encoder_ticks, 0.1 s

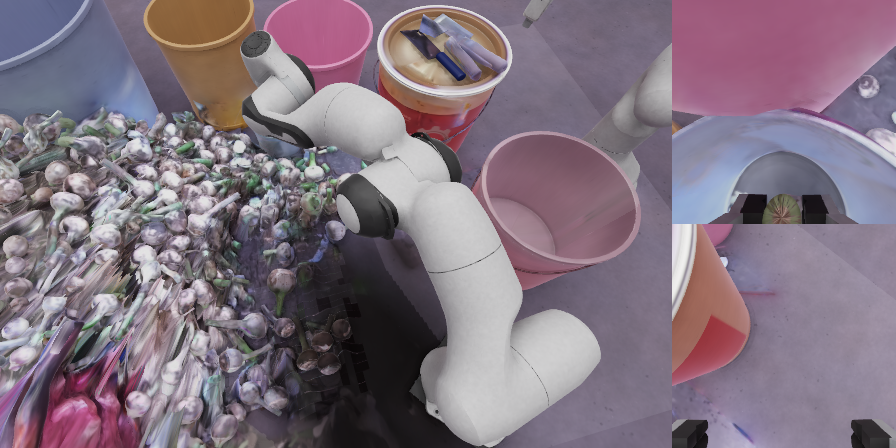R joints 0 -44 1 -156 -1 118 44, 337 -376 357, 11 -2 -99, 4 -100 3, 78. L joints -22 64 6 -53 -24 126 130, 773 81 129, 11 -29 -95, -99 2 -12, 19. Camera 189 563 900, 28 -33 -90, -77 -63 -1
2052,1548,2060,272,2039,3395,2551,78,1795,2771,2122,1450,1779,3478,3523,19

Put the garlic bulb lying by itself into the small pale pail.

2052,1548,2060,272,2039,3395,2551,78,1796,2791,2122,1475,1785,3467,3523,0
